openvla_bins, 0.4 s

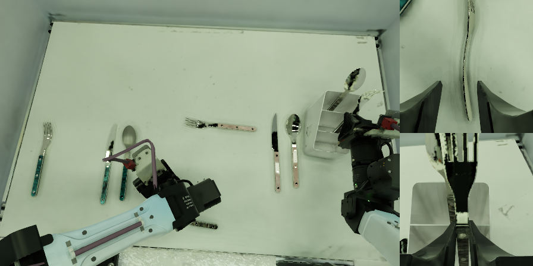R 380 -42 640, 15 -91 39, 99 14 -4, 12. L -106 135 689, -42 -29 86, 78 -60 18, 37. Camera 749, -1 -28 -96

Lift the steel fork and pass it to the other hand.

129 132 142 128 129 129 0 129 130 136 128 128 128 103
